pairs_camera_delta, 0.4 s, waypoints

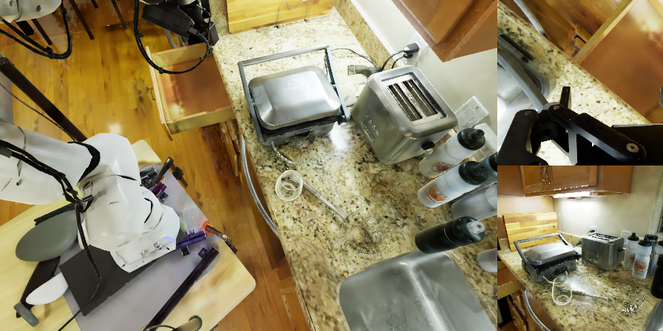R -150 -355 817, 4 36 93, -86 -46 22, 84. Camera 871, 0 -43 -90

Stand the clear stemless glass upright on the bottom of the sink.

position x=+91 y=+115 z=-35 rotation rx=+1.5 ry=+7.9 rz=+11.9
